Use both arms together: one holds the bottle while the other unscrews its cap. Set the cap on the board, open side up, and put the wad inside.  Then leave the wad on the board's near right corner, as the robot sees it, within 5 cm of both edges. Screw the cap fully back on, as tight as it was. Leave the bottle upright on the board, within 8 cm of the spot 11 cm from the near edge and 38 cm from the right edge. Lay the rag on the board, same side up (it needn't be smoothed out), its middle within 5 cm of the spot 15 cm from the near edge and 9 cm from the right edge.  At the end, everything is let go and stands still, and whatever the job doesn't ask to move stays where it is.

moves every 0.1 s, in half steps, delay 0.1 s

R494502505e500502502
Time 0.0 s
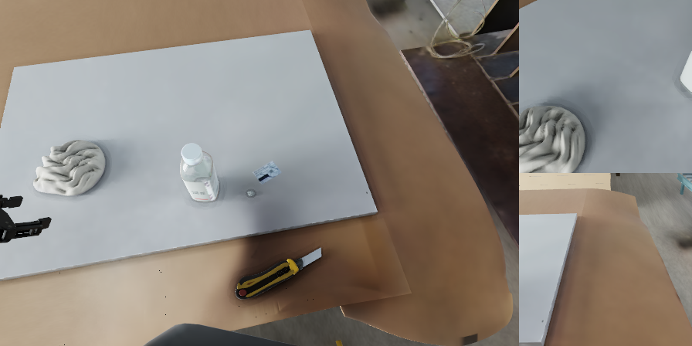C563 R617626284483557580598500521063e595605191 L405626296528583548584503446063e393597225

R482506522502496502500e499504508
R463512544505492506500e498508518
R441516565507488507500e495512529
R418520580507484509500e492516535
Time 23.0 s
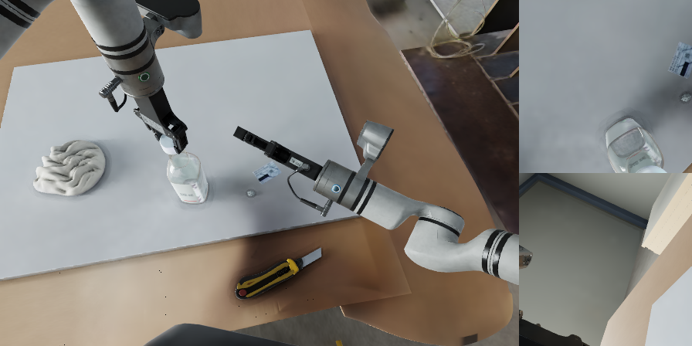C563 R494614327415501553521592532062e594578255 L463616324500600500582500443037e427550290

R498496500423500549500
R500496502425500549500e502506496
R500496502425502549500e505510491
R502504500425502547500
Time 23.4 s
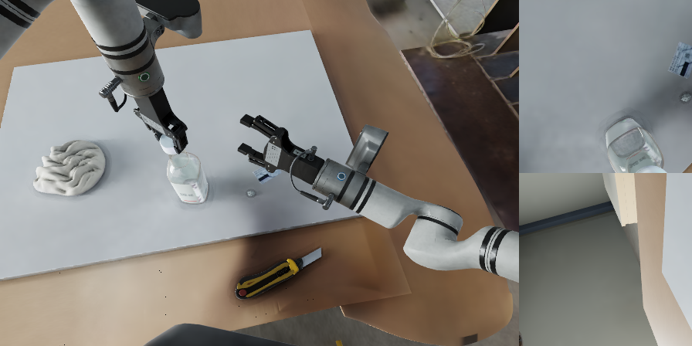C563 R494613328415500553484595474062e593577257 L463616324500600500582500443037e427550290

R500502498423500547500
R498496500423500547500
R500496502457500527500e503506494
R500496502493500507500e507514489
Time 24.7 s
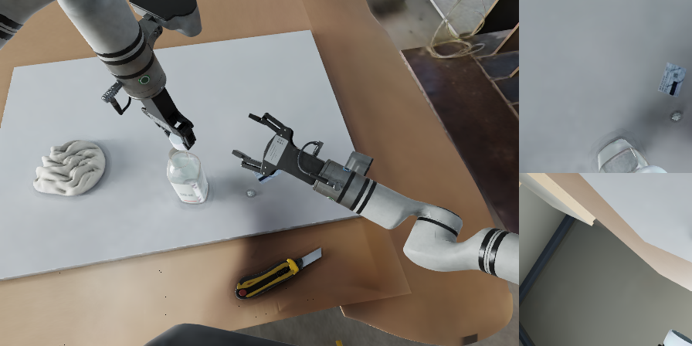C563 R494614328415501553457558430062e593578256 L468617327512599507580495441037e421552288

L554486518522502459500e426518466
L555474506521502457500e423516458
L551468492520502460500e426514454
L544466481516500462500e434510453
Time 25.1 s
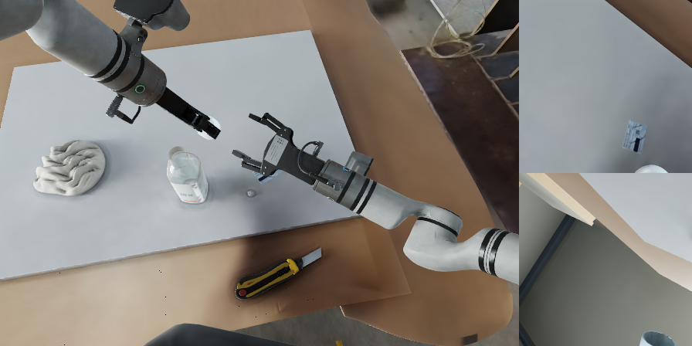C563 R494614328415501553457558430062e593578256 L482612329543587522574480436037e406555281

L537466476513502468500e447506456
L526472477507500477500e462502466
L514482484504500485500e477500478
L503494494e491500491
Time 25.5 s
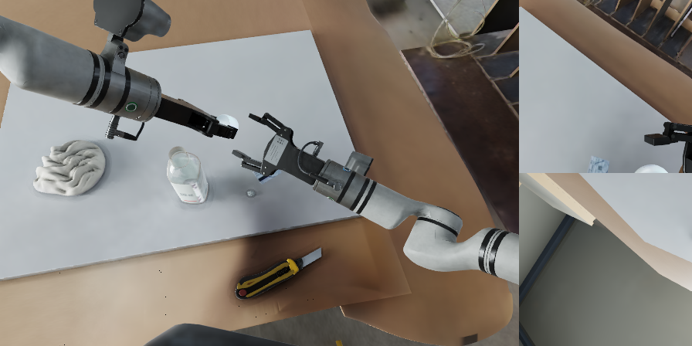C563 R494614328415501553457558430062e593578256 L488606325557577527569472434037e398556274

hold
hold
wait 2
R488490497
R477480497
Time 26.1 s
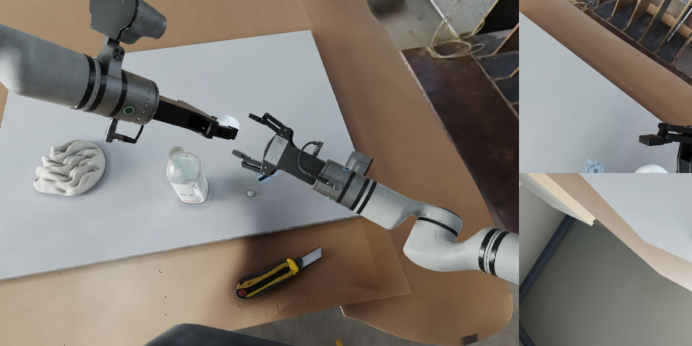C563 R494614327415501553457558430062e594578256 L488606324559576527569471434037e397556273

R473470495498500500495
R476472499498500500495e509508489
R476474499500500500494e507514487
R479482496
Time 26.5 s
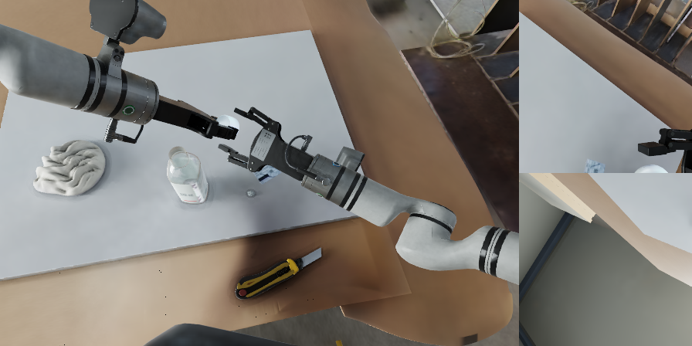C563 R488608327415500552457557430058e594578256 L488606324559576527569471434037e397556273

R487490495498500500465
R498496500498502500466
R500502502500502498478
R500502500500500500486
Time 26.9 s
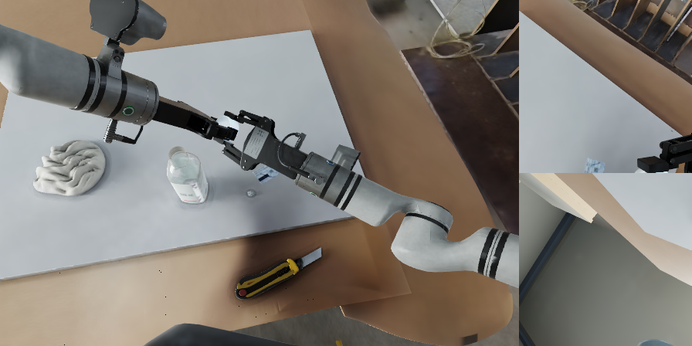C563 R486606326415501553457557430037e594579255 L488606324558577527569471433037e397556273

R500502500500500500486
R500504500500500500486
hold
hold
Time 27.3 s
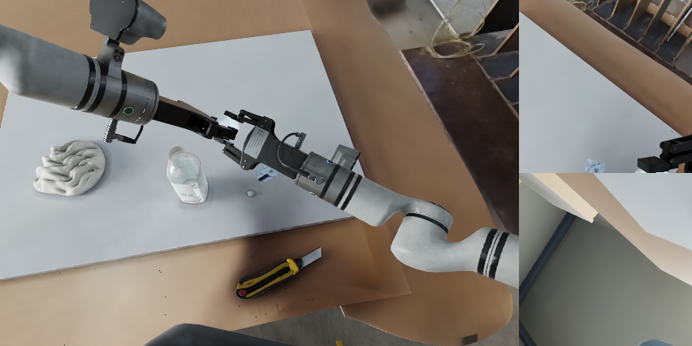C563 R486606326415500553457557430037e594579255 L488606324558576527569471433037e397556273

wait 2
L502500500500500500519
L502500500500500500519
L500502500500500500513
R500492502 L498504498
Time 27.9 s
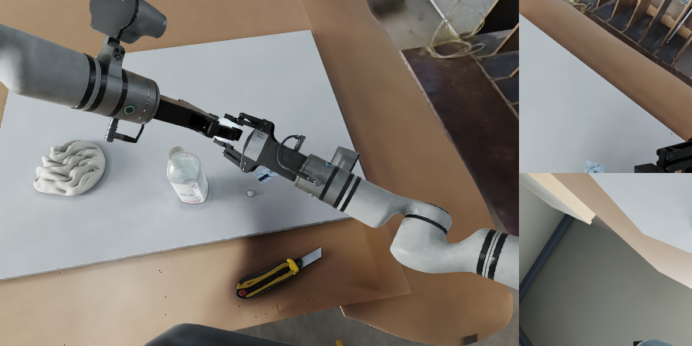C563 R486607326415501553457557430037e594579255 L488605325559576528569471434054e397556273

R500492502
R500496500
hold
hold
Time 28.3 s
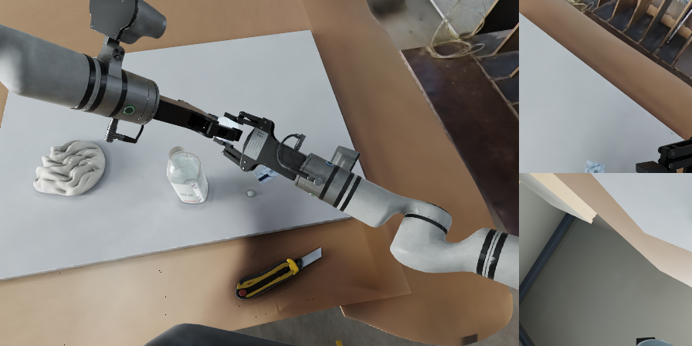C563 R486606326415501553457557430037e594579255 L488606324559576528569471434054e397556273

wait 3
R510508503
R521518504
R529530505
R533532504
R529530505
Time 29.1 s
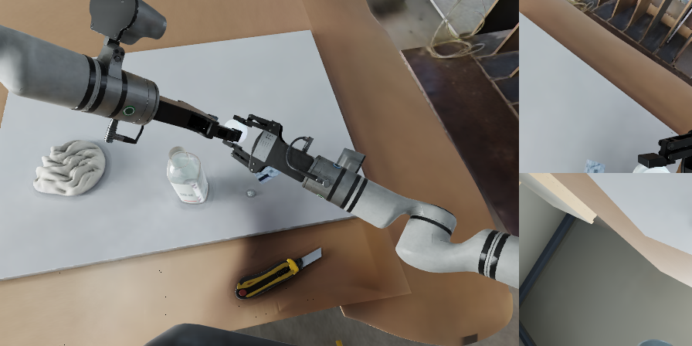C563 R491611327415501553457557430037e595579254 L488606324559576528569471434054e396556273

R520524502
R508512499532498478490
R502506498564498459490
R500500500573498453490e507528477
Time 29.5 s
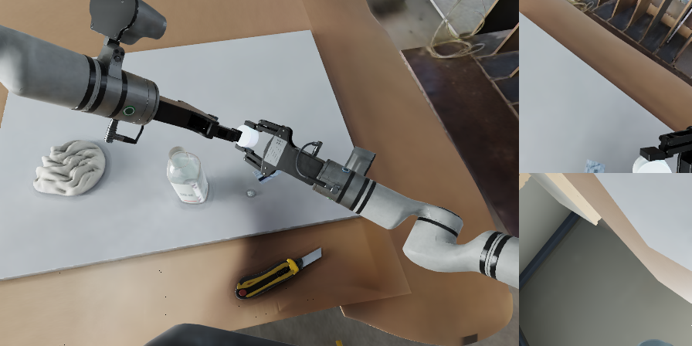C563 R494613328415501553467578447037e595581253 L488606324559576528569471434054e396556273

R500506498571500454490e507530477
R500508496573500453490
R498506496571498456490
R498502498573498453490
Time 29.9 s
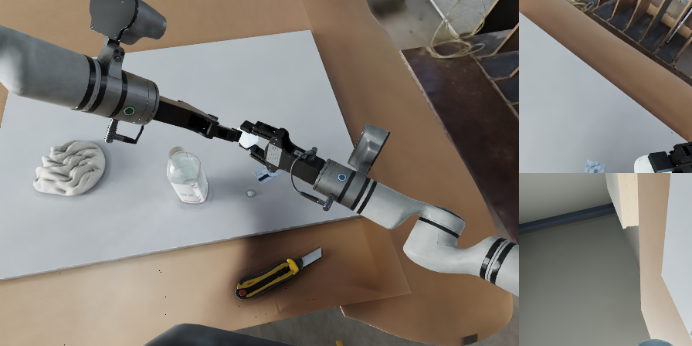C563 R494613328415501553495599491037e596585250 L488606324559576528569471434054e396556273

R500506500573500453490
R498504498571500454490
R498506498571500454490
R504524504546500465490
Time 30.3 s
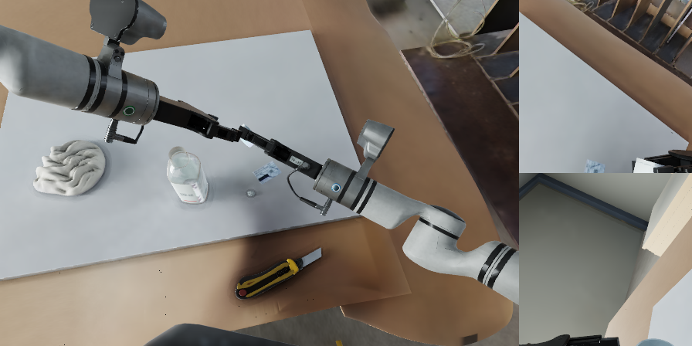C563 R494613328415501553529585544037e596588247 L488606324559576528569471434054e396556273

R511548509521502473490
R518566514515504470490
R518570514516504468490
R513546509510504479490
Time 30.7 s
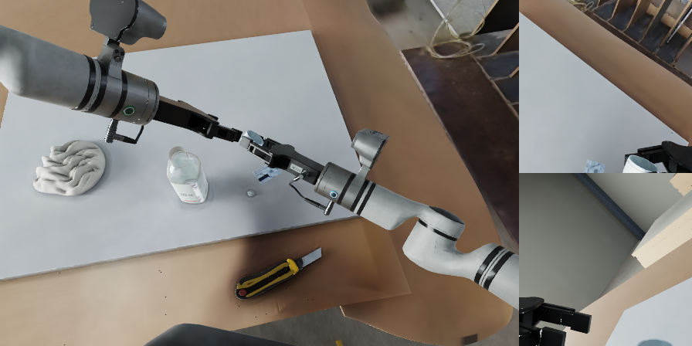C563 R497622330417509555546566559037e595590246 L488606324559576528569471434054e396556273

R511548509510504479490
R515558512515504472490e493504505
R513548511510504481490e493500507
R511542511508504483490
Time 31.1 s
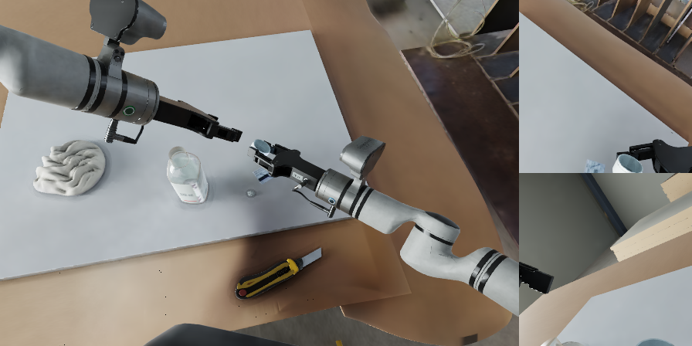C563 R501634332422518560560550563037e594592246 L488606324559576528569471434054e396556273

R514556515515504474490
R511546509510504481490
R511548509508504481490
R514558513515504472490
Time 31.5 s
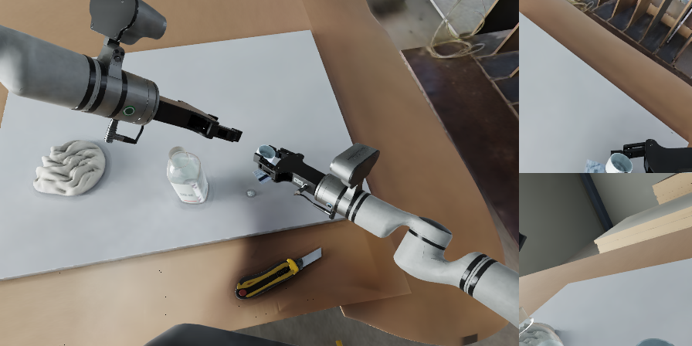C563 R503642335426524563567536565037e592595245 L488606324559576528569471434054e396556273

R511548509510504479490
R509546507508504481490e484516498
R516554514515504474490e477520497
R511548509506504483490
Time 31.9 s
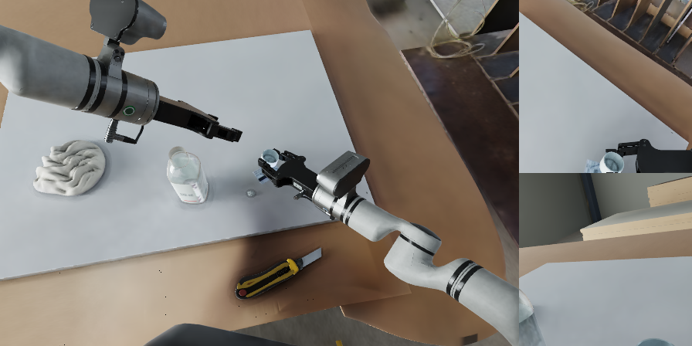C563 R506652337433530568573516566037e589599244 L488606324559576528569471434054e396556273

R504538504505502487490
R505536507508502485490
R507538505507502487490
R500530500503502492490
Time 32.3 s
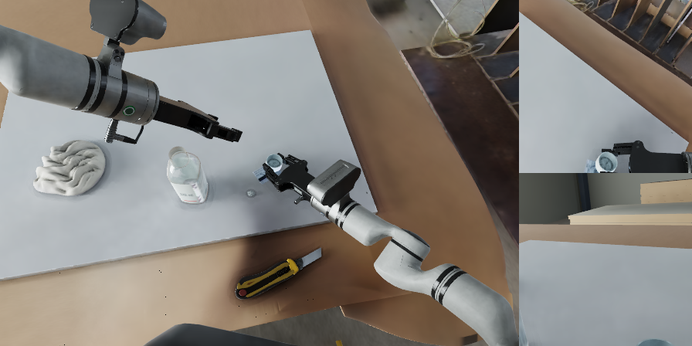C563 R509660339438533571576504565037e585603243 L488606324559576528569471434054e396556273

R500526500
R498522500502500498490
R498514500
R492506499
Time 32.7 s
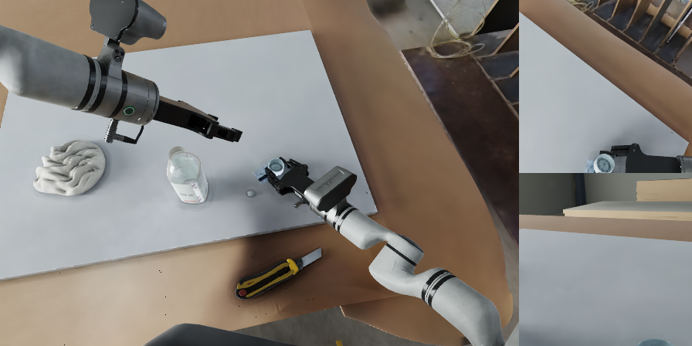C563 R510665340440534572577501564037e582605242 L488606324559576528569471434054e396556273

R496508498
R496512498
R494514499
R494512499
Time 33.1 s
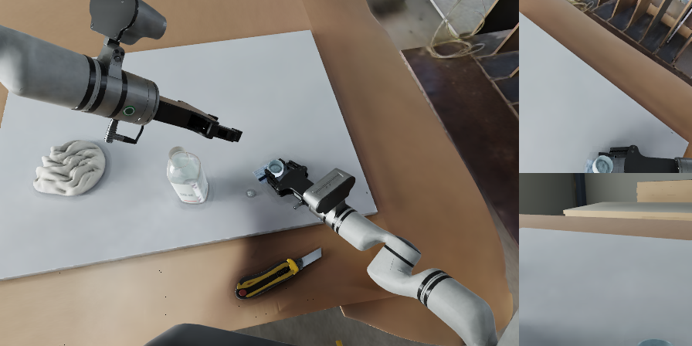C563 R510667340440534572577501564037e580606242 L488606324559576528569471434054e396556273

R494508499
R494502499500498498516
R494500499500500498516
R496500500500500500512
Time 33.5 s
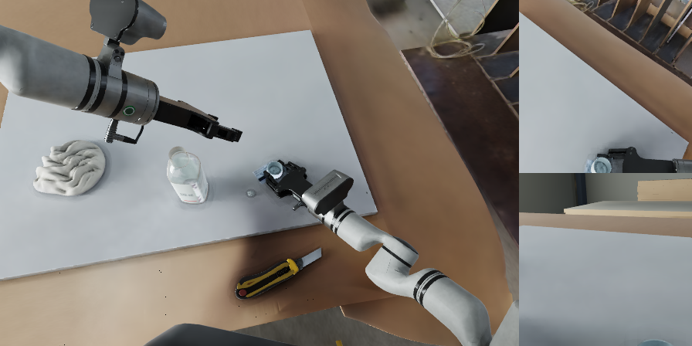C563 R509668340440534572577500564044e578606243 L488606324559576528569471434054e396556273

R500502500e501494506
hold
hold
hold
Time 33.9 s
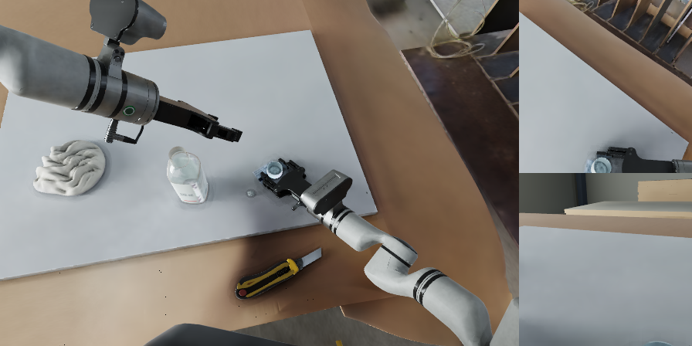C563 R509668340439534572577501564051e579605243 L488606324559576528569471434054e396556273

hold
hold
hold
hold
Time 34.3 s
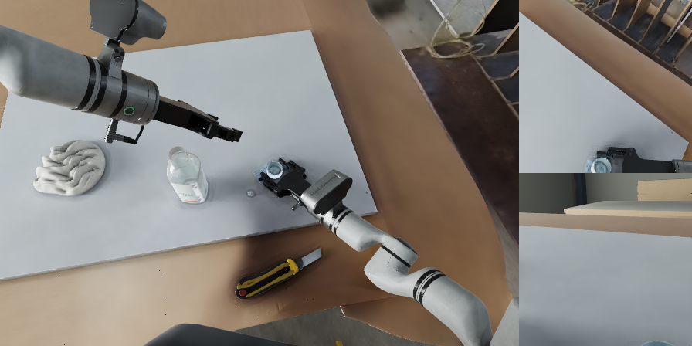C563 R509669340440534572577501564051e579605243 L488606324559576528569471434054e397556273

hold
L502506504498502502500e507502507
L507528511497506506500e520512520
L514558521497510512500e538524534
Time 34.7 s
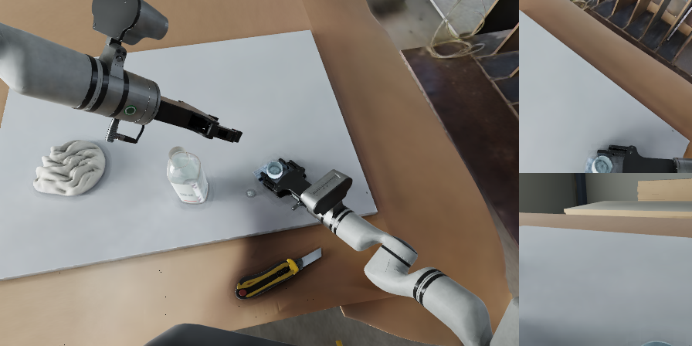C563 R509668340440534572577501564051e579605243 L488607325558577526569471433054e398557274

L522590520494516519500e558534546
L527616509493524527500e579538553
L528634495492532535500e595538554
L520642482493538541500e608534548
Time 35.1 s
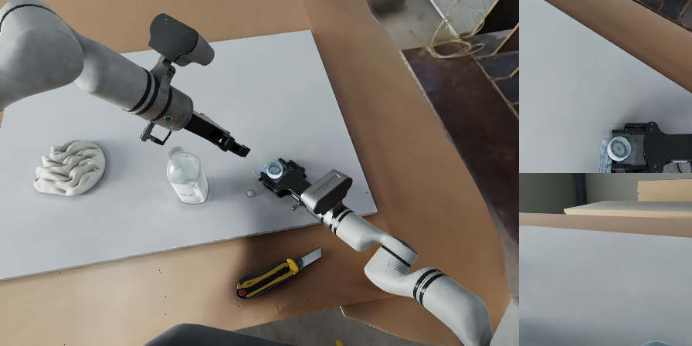C563 R509668340440534572577501564051e579605243 L491628328547587516563480425054e410564283

L507636475495540547500e611530538
L495618472497540547500e608524526
L487592475499538542500e596516515
L484564484500530534500e575512508
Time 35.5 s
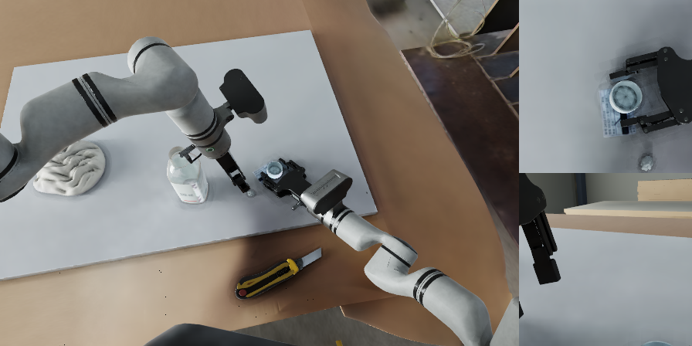C563 R509668340440534572577501564051e579605243 L490654324519598504544495410054e431569290

L489534491500518522500e547506503
L496512496501506508500e520502502
hold
hold
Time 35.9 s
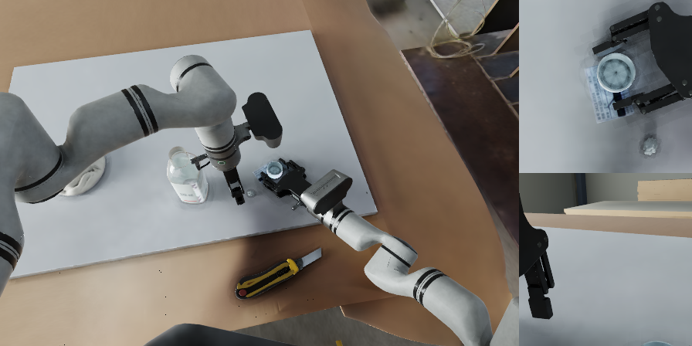C563 R509668340440534572577501564051e579605243 L489661322507600502534500406054e440571290

L498500504
hold
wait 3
L510506501500500500478
L518514502500500500478
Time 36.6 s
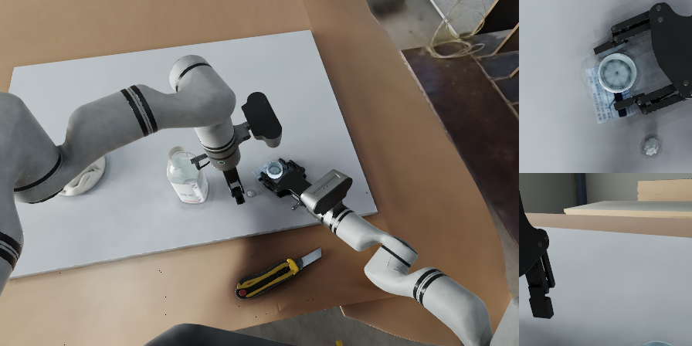C563 R509668340440534572577501564051e579605243 L489661322507600503535500406051e440571290

L526518499500502500486
L526520499500502500495
L526520499
L526520499
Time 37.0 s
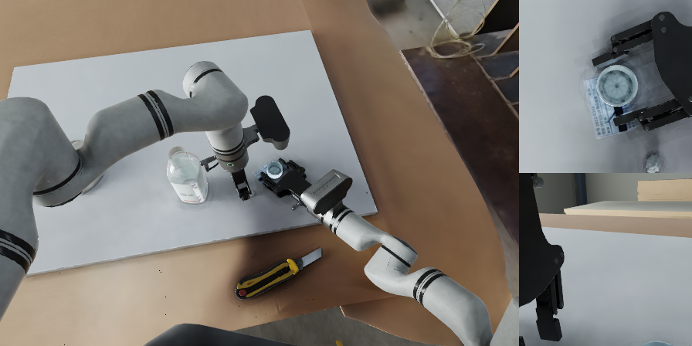C563 R509668340440534572577501564051e579605243 L492664323507600503535500406032e444572290

L518512498
L512510497
L508512499
L508516499
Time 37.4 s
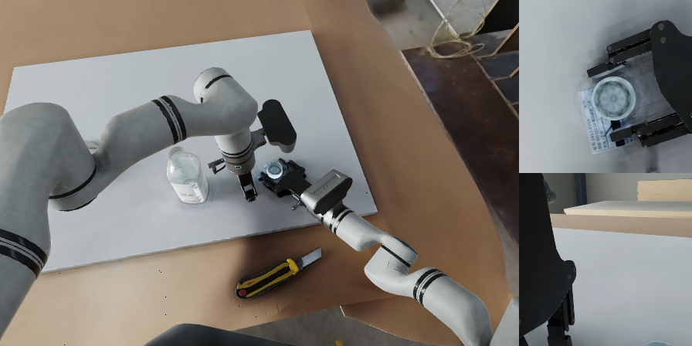C563 R509668340440534572577501564051e579605243 L495667323507600503535500406031e448574289

L508516497
L506514497
L504514498
L502512498500500500490
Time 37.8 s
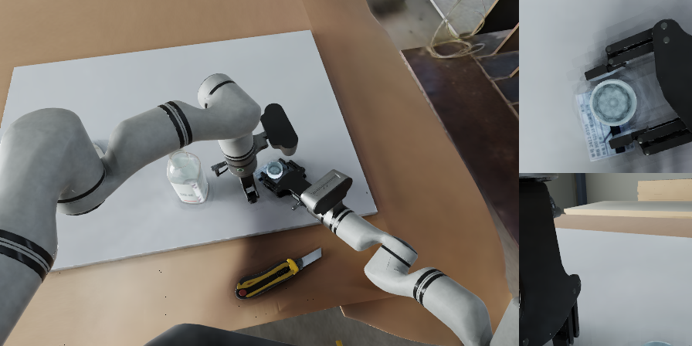C563 R509668340440534572577501564051e579605243 L496670323507600503534500406031e450575289

L502510496500500500490
L502508496498500500486
L502506496498500500491
L504502498500500500487
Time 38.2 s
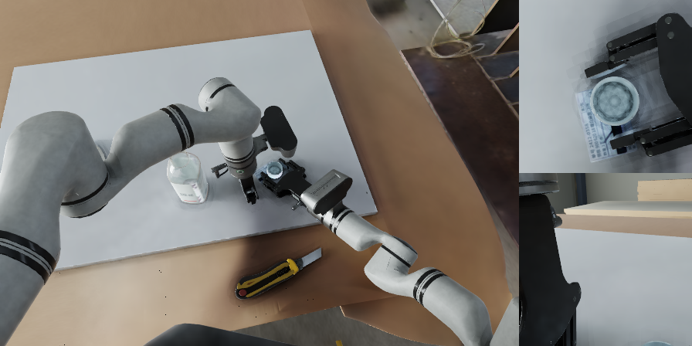C563 R509668340440534572577501564051e579605243 L496672323507600502534500406017e450576289

L504502498500500500491
L504502498
L504502498
L504500498
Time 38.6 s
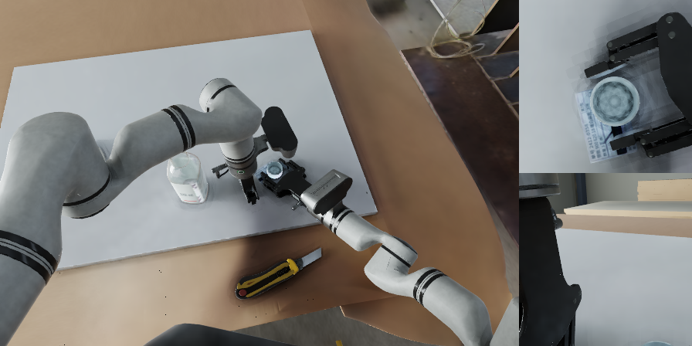C563 R509668340440534572577501564051e579605243 L496672323506600503535500406010e451576288

L502490498
L502482498
L498478502
L500476504
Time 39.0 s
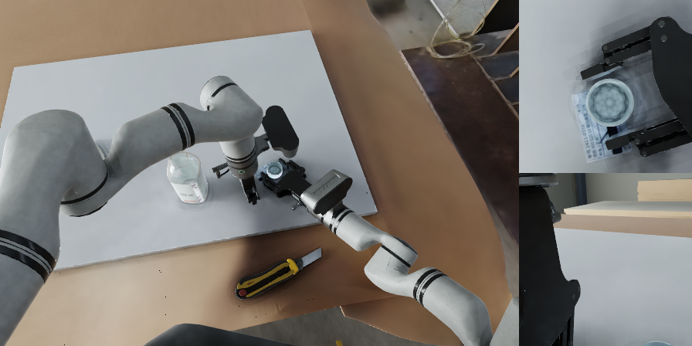C563 R509668340440534572577501564051e579605243 L496670322506600502534500406010e450575289

L500476502
L500476502
L498476502
L500476504
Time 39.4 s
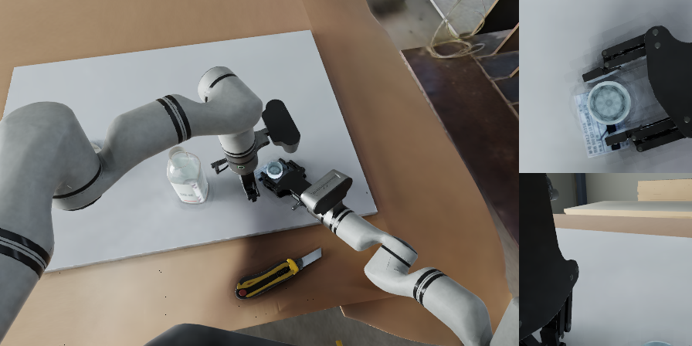C563 R509668340440534572577501564051e579605243 L496666322506600502534500406010e449573290

L500476502
L500478502
L498486502
L500494502
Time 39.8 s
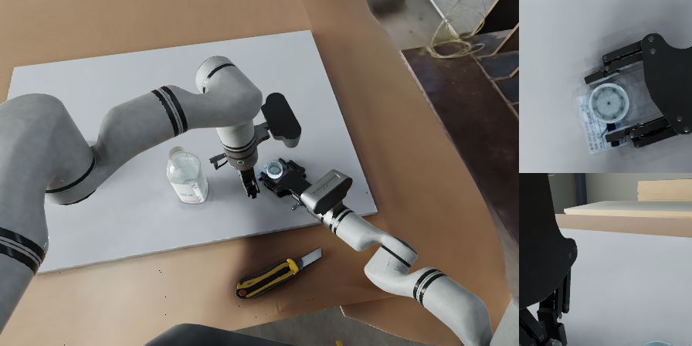C563 R509668340440534572577501564051e579605243 L496662323506600502534500406010e449571290

hold
hold
L505498506502496498490e500500500
L516500516504484496490e504502500
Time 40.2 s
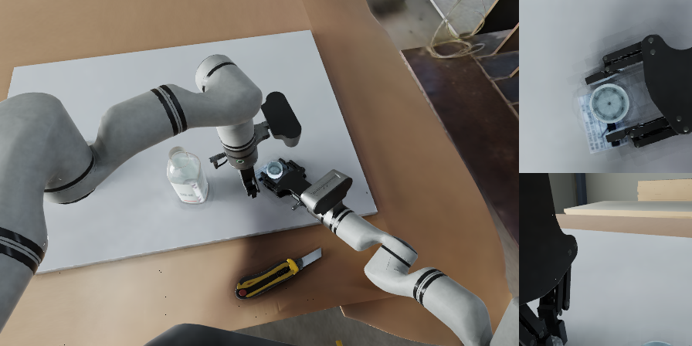C563 R509668340440534572577501564051e579605243 L496661323507600503535500406010e449571290

L530502533509470493491e512504499
L541504542511462489491e516506496
L549502545512458485491e518506496
L548500547512456485491e518508496
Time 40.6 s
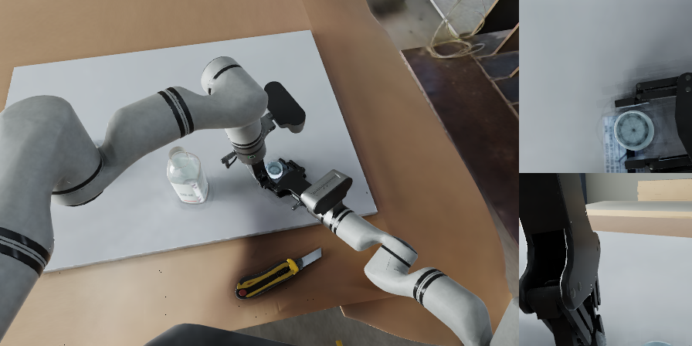C563 R509668340440534572577501564051e579605243 L503662329512599511556502417010e451571290

L543500543510462485491e520506496
L536500534507470487491e516506496
L521500522505482491491e512504497
L511498507502492496491e504502500
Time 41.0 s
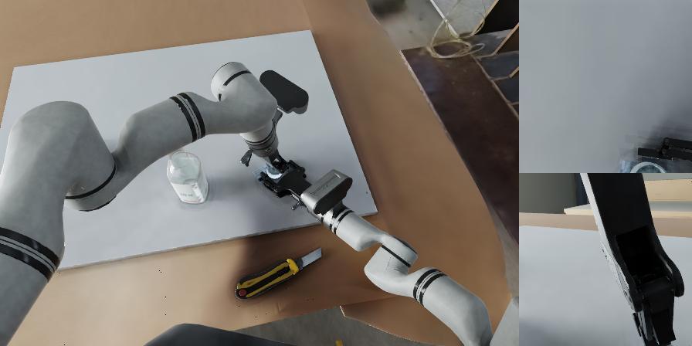C563 R509668340440534572577501564051e579605243 L510661337517596520575500434010e454573289

hold
hold
hold
hold
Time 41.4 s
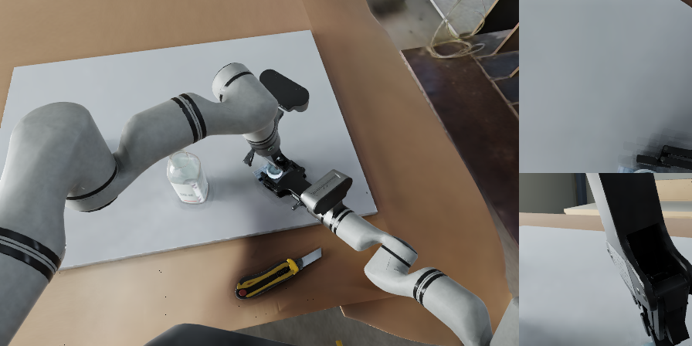C563 R509668340440534572577501564051e579605243 L511661338518596521577500436010e454573289

L500508500
L500516500
L500518500
L498518500
L498512500
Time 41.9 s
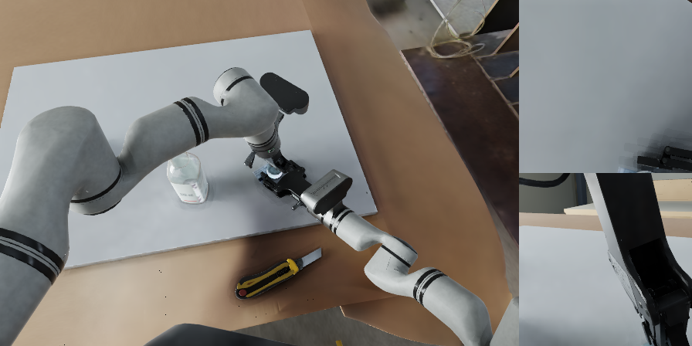C563 R509668340440534572577501564051e579605243 L512664338518596521577499436010e455574288

L498508500500500500514
L496504500500500500511
L496502500500500502508
hold
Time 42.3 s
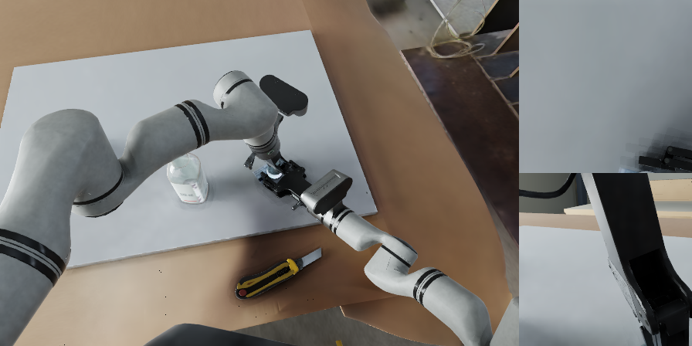C563 R509668340440534572577501564051e579605243 L511665338518596521577499436020e455575288

hold
hold
L500492498
L500482500
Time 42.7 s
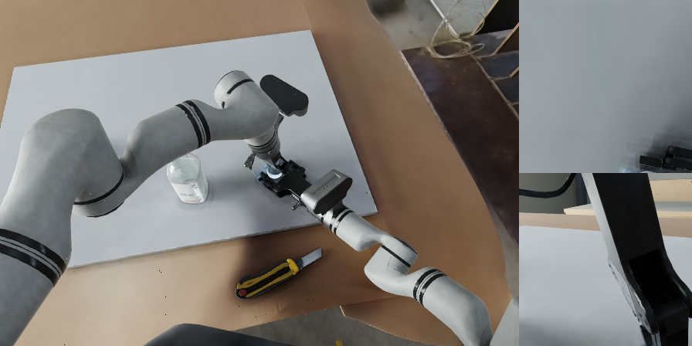C563 R509668340440534572577501564051e579605243 L511665338518596521577500436020e455574288

L500474502502500500519
L500472502502500498519
L498474502500502500529
L496476504500500500518
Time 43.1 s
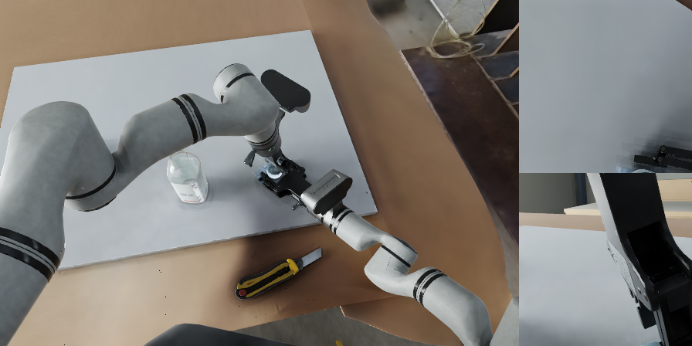C563 R509668340440534572577501564051e579605243 L511660337518596521576500435040e454572289

L502484504500500500511
L502492502
hold
L504498498
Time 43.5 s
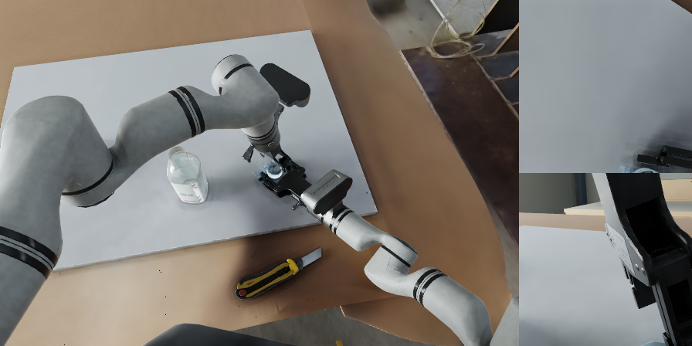C563 R509668340440534572577501564051e579605243 L511658338517596521576501435055e454571289

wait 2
L504496498498498496500e492500501
L505486491495498491500e476502503
L503470488492496481500e452502505
L498450486489492473500e430502506
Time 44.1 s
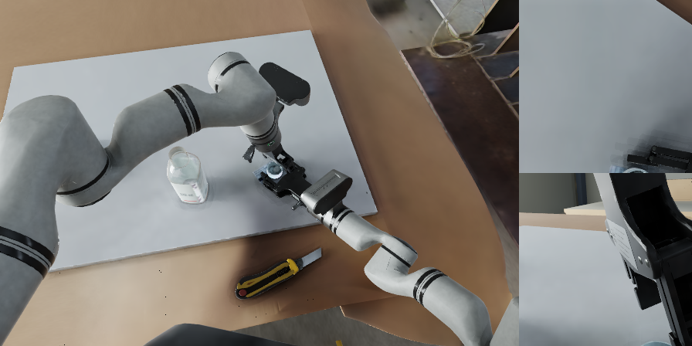C563 R509668340440534572577501564051e579605243 L513656336522596519576495436055e450571290

L491428489488492469500e414502502
L481408490492492467500e403502495
L465394494498494466500e392500486
L447388496503496470500e389496476
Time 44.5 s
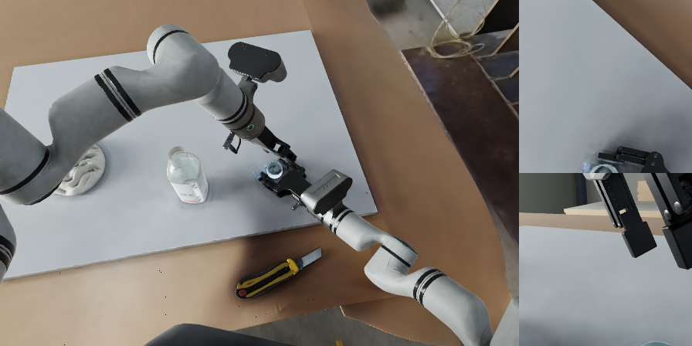C563 R509668340440534572577501564051e579605243 L512639333543589514575473440055e434571289

L433386494509496475500e390492468
L426392486514498480500e397488461
L421408479515500488500e408486456
L425426476516500496500e423484456
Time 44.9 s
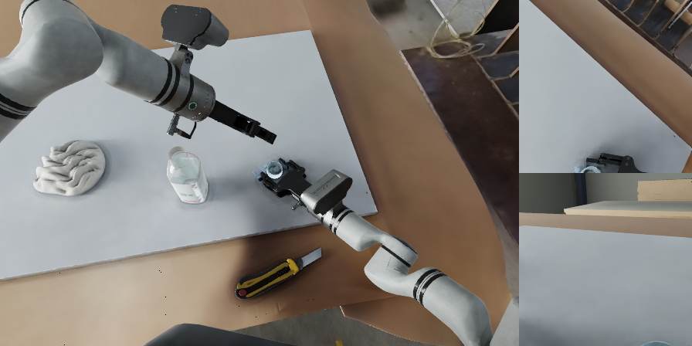C563 R509668340440534572577501564051e579605243 L500616330558579520570465438055e413570283

L437446473514500500500e437484461
L451464477512502501500e454486467
L468482485506500501500e471492479
L485494496e489496491
